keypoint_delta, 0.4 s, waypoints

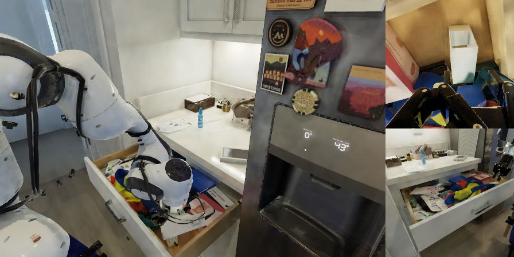R -86 666 568, -14 94 32, -92 -1 -38, 52. Camera 581, 0 45 89, 100 0 0

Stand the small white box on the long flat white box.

R498545514502502498495502490
